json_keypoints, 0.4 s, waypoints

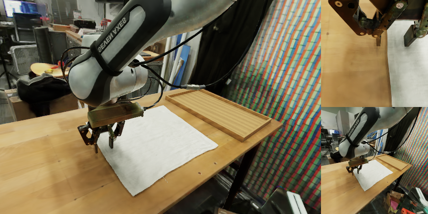R 606 201 22, 0 0 -100, -4 -100 0, 44. Camera 144 380 419, 68 -59 -44, -61 -78 11
{"arm": {"points": [606.0, 201.1, 141.7, 606.8, 233.0, 21.7, 604.3, 169.2, 21.7]}}

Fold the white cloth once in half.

{"arm": {"points": [603.5, 200.0, 128.4, 603.8, 232.0, 8.4, 602.5, 168.1, 8.3]}}
